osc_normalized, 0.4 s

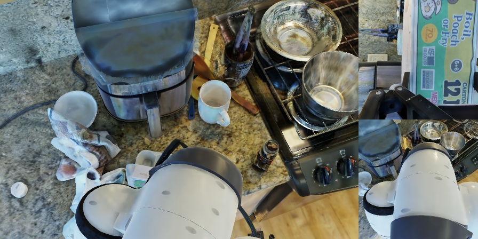R 299 122 97, 86 -44 -24, -25 4 -97, 83. Camera 57 113 1070, 42 -1 -91, -3 -100 0

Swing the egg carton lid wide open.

[-0.058, 0.013, -0.037, -0.067, -0.273, -0.005, -0.59]
